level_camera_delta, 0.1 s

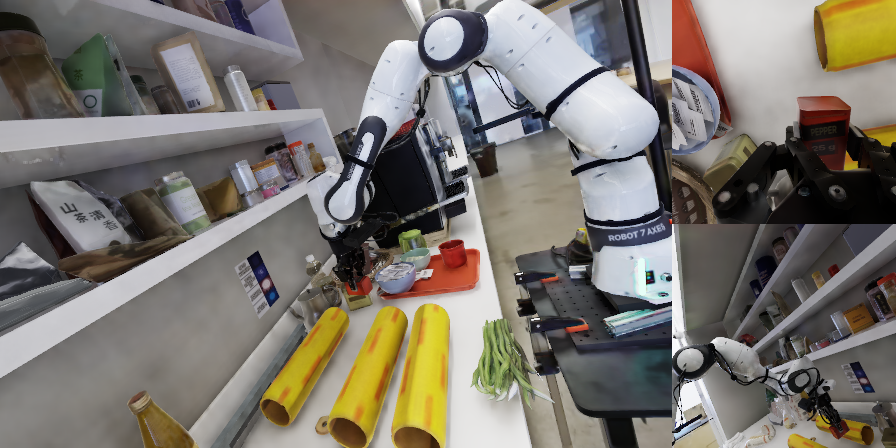R -80 383 907, -2 100 5, -62 3 -79, 45. Camera 543, -8 20 98, 93 37 0

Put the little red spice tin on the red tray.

R592494539496522500486
